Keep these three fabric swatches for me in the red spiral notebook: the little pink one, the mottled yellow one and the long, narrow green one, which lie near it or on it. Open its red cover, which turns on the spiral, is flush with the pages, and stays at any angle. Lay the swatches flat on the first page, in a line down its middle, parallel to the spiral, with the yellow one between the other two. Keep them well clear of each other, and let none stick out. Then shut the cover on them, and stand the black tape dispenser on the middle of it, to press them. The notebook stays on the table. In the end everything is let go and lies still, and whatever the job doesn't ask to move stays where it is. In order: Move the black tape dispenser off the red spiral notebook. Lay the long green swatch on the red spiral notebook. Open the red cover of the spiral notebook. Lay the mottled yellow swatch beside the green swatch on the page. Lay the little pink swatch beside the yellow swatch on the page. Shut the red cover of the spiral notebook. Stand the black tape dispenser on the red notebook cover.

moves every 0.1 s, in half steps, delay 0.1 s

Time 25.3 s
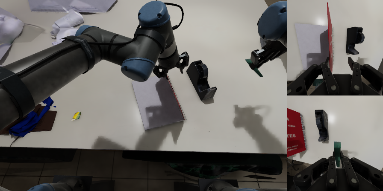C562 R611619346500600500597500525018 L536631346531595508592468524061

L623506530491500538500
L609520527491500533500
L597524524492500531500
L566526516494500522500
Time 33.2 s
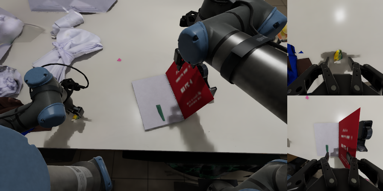C562 R544620347486599496596515525059 L414678319499600497596500471061

R561500516493500523500 L501514498
R543500512496500518500 L501506498
R518500504498500508500
R510500502
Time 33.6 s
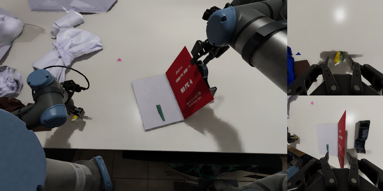C562 R555619350471595492592530524059 L414681319499600497596500471061

hold
hold
L502504501502496501500
L501510503503492499500
L501508503503492499500
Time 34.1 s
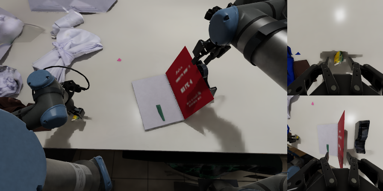C562 R556619351470595492592531524059 L414682319499600497596500472061

L500506500
hold
hold
hold
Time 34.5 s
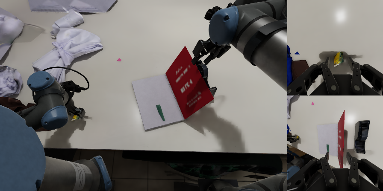C562 R556619351470595492592531524059 L414682320500600498597500474061

hold
L500500500500500500460
L500500500500500500460
L500500500500500500460
L499500502500500500460
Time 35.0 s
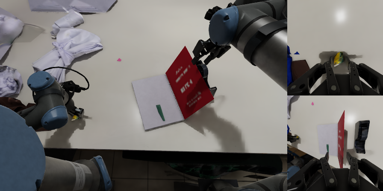C562 R556619351470595492592531524059 L414682320500600498597500474038

L499500502499500502469
L500500500499500502469
L500500500500500500469
hold
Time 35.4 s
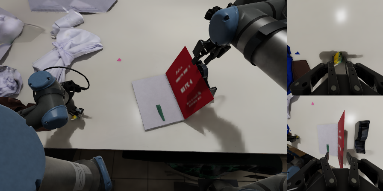C562 R556619351470595492592531524059 L414682320499600498597500474031

hold
hold
L503486499
L503474499500498500490
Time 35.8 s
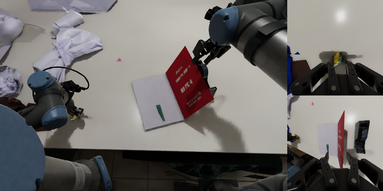C562 R556619351470595492592531524059 L414682320500600498597500474031

L511442505500492500490
L520422509500488500490
L562418523500482500490
L598432531502480501490
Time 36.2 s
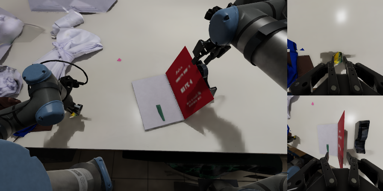C562 R556619351470595492592531524059 L417672320500600498598499480031

L630462539502480501490
L635480542502482501479
L641496543500482500493
L643496543500482500500
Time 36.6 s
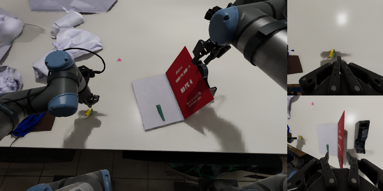C562 R556619351470595492592531524059 L439665327500600498600500492000

L500500500500500500500
L500500500500500500500
L484498497
L542498513
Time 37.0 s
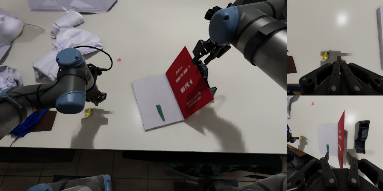C562 R556619351470595492592531524059 L447665329500600498600500496000

hold
hold
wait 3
L487502498500502500514
L477506493500504500508
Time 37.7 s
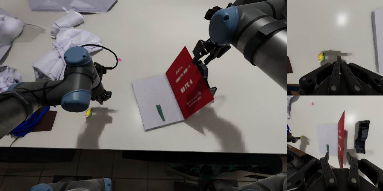C562 R556619351470595492592531524059 L449665330500600498600500496000

L450514485500506500530
L431520478498508499519
L413538474498512499540
L411552473498514499539
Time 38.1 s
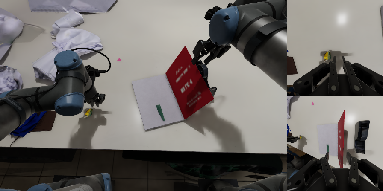C562 R556619351470595492592531524059 L439668327500600498600500492026

L436562481500510500528
L464562487497504501516
L491546496
L496532498
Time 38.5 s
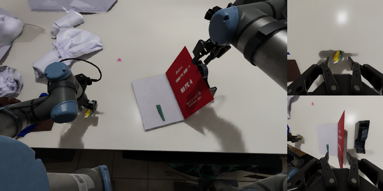C562 R556619351470595492592531524059 L429678324500600497599500487060

L500514500
L501508498
L501500498
hold
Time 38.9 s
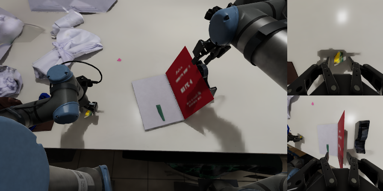C562 R556619351470595492592531524059 L429681324500600497599500487060

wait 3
L499504502509502500500
L499510502516506499500
L500508500512506497500
hold
hold
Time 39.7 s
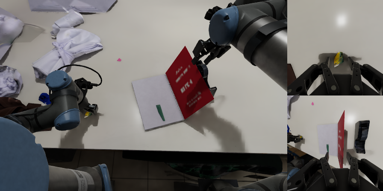C562 R556619351470595492592531524059 L429682324500600503599500484060

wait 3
L499500502497500501500
L500502500493500501500
L501502498493500501500
L501502498
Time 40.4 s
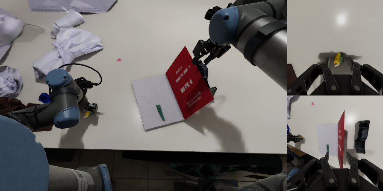C562 R556619351470595492592531524059 L429682324500600500599500484060

hold
hold
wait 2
L500502500500500500460
L500502500500500500460
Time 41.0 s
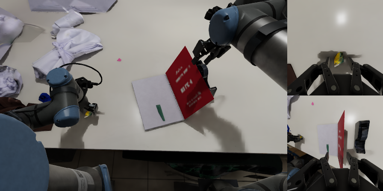C562 R556619351470595492592531524059 L429682324500600500599500484059

L500500500500500500460
L500500500500500500460
L500500500500500500469
L500500500500500500469
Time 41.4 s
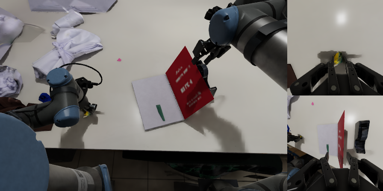C562 R556619351470595492592531524059 L429682324500600500599500484031

L500500500500500500469
hold
L500488500500498500490
L500474500
L511444505502492501490
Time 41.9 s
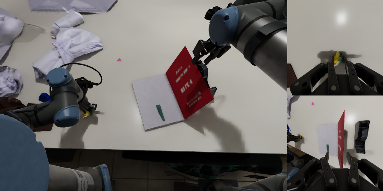C562 R556619351470595492592531524059 L429681324500600500599500485031

L521424508502490501490
L561422520500484500490
L593436528500482500490
L628464538500482500490
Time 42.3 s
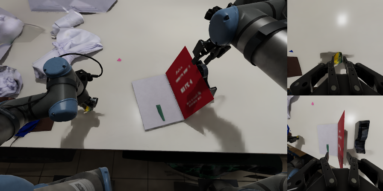C562 R556619351470595492592531524059 L438668327500600500600500494031

L634484539500482500490
L640496540500484500490
L639496539500484500490
L639496539500484500490
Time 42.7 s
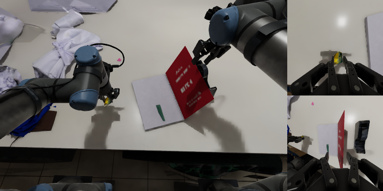C562 R556619351470595492592531524059 L460666334500600500600500503031

L638496541498484499490
L640498540500484500490
L640498540500484500490
L639500539500484500490
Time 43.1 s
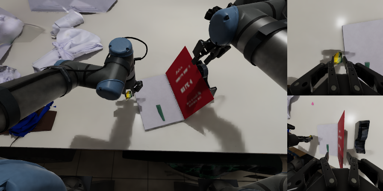C562 R556619351470595492592531524059 L489665342500600500599500515031

L638502541498484499490
L618528531498486499490
L598554527500488500490
L555566515500492500490
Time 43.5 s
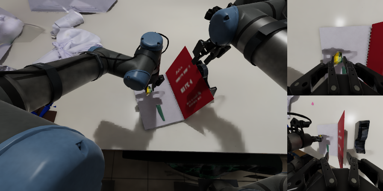C562 R556619351470595492592531524059 L509667348500600500597500523031

L529560509
L504542502
L503530499
L501514498
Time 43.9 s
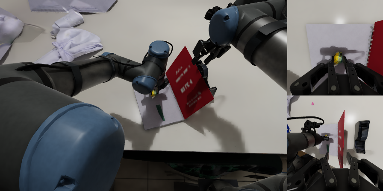C562 R556619351470595492592531524059 L515677350500600500597500525031

L501508498
hold
hold
hold
L500502500500500500529
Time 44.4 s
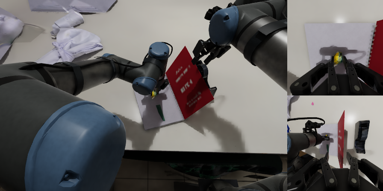C562 R556619351470595492592531524059 L515678349500600500597500525031

L500500500500500500529
L500500500500500500529
L500500500500500500522
L500500500500500500510
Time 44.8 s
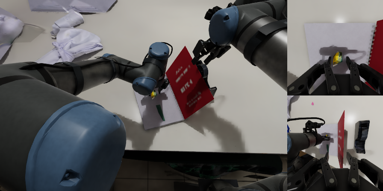C562 R556619351470595492592531524059 L515678349500600500597500525055

hold
hold
L500488500500504500500
L500478500500508500500
L490454511500520500500
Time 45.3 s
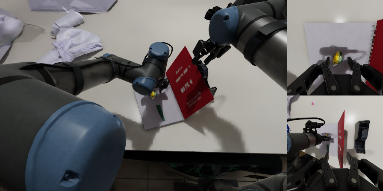C562 R556619351470595492592531524059 L515677349500600499597500523060

L483438523500528500500
L455446558503536499500
L435466582503540499500
L416482602500542500500
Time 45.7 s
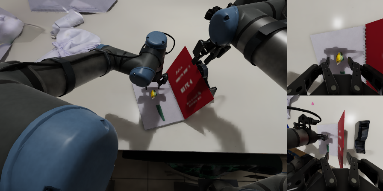C562 R556619351470595492592531524059 L510669355500600500600500506060

L414488601500542500500
L413492605500542500500
L413492605500544500500
L415492604500542500495
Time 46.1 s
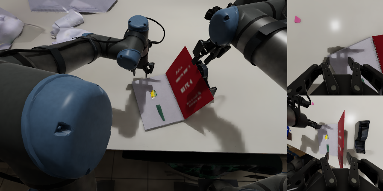C562 R556619351470595492592531524059 L495667374500600500598500479060

L415492599500540500495
L428494583500534500494
L440494571500530500500
L460496547500520500500
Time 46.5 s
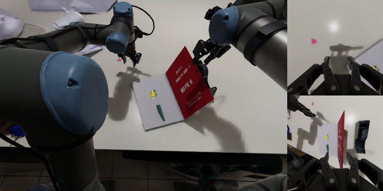C562 R556619351470595492592531524059 L481665391500600500590499456054

L470496535500514500500
L486498516
L492500507
hold
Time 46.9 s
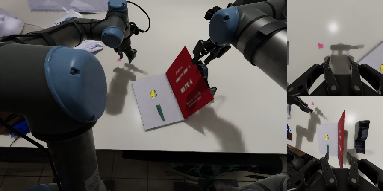C562 R556619351470595492592531524059 L476665396500600500586499448053

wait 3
L490504511
L484506519
L467514542499498502500
L456520556496496503500
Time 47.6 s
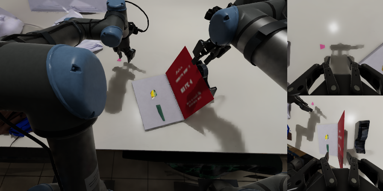C562 R556619351470595492592531524059 L473666399500600500586499449053

L442538570496496503500
L442552572496496503500
L458560551
L477560531
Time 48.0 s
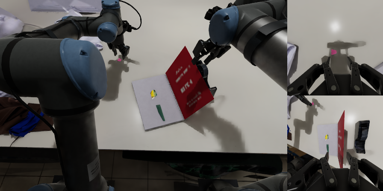C562 R556619351470595492592531524059 L465673410499600498587500451053

L492544507
L496530503
L498512499
L500506500
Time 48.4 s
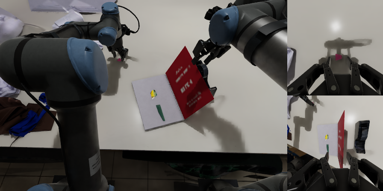C562 R556619351470595492592531524059 L463681413499600497587500451053

hold
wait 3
L501506503503502499500
L502510505506504496500
L501510503504504495500
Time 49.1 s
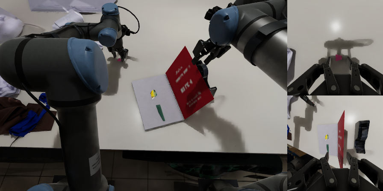C562 R556619351470595492592531524059 L463682413499600499587500450053

hold
hold
L500496500
L500496500
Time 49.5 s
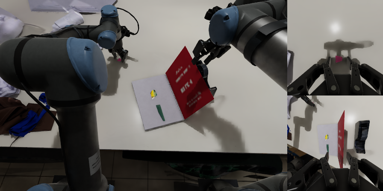C562 R556619351470595492592531524059 L463683413500600500586499449053

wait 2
L499498502500500500460
L501498503500500500460
L501498503500500500460
L500502500500500500462
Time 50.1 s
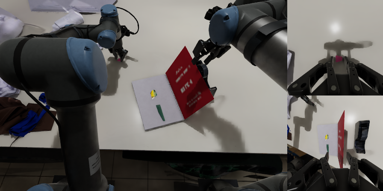C562 R556619351470595492592531524059 L463682413500600500586499449030

L501502498500500500477
L500502500500500500487
hold
hold
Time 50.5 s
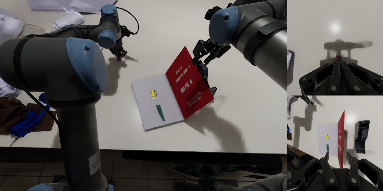C562 R556619351470595492592531524059 L463682413500600500586499449000

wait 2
L500498500
L500494500
L500494500500500500540
L502494501502500501540
L502494501502500501540
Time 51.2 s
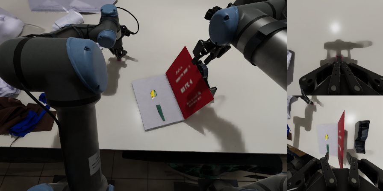C562 R556619351470595492592531524059 L463682413500600499586499449006

L502494501502500501540
L500496500500500500529
L500496500500500500517
hold
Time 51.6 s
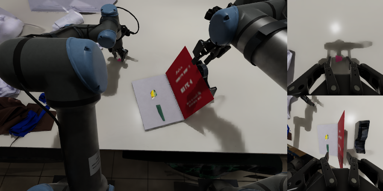C562 R556619351470595492592531524059 L463682413500600500586500449051

hold
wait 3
L501504498497502501500
L500508496494502504500
L500508496494502504500
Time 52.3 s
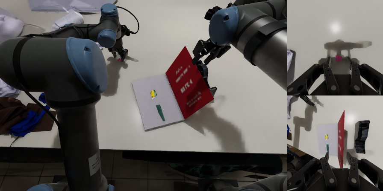C562 R556619351470595492592531524059 L463681413500600499586500449054

L500510496
L499506497
L499508497
L499508497
L499506497
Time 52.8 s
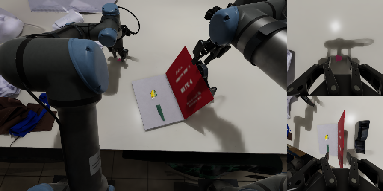C562 R556619351470595492592531524059 L463682413499600497586500448054

hold
hold
hold
hold
L500500500500500500460
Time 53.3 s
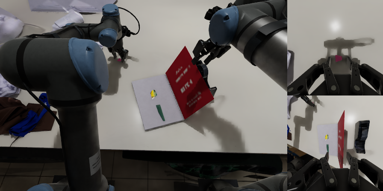C562 R556619351470595492592531524059 L463682413499600497586500448054

L500500500497500501460
L500500500497500501460
L502498501499500502461
L502498501500500500477
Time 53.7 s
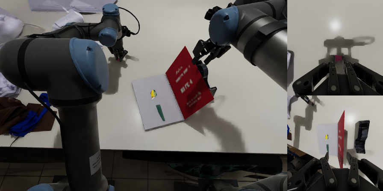C562 R556619351470595492592531524059 L463683413498600496586500448021

L503498499500500500479
L501498498500500500479
L500500500500500500479
hold
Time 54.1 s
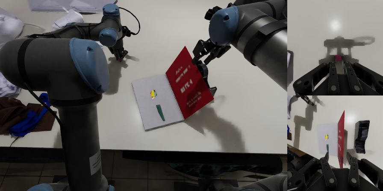C562 R556619351470595492592531524059 L463683412498600496586500448021

hold
hold
hold
L500488500500496500490
L500476500500492500490
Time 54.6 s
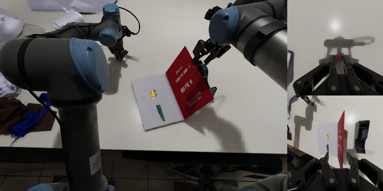C562 R556619351470595492592531524059 L463682412498600496586500449021

L510446494500480500490
L519422489502472501490
L551426458502462501490
L579442431502456501490
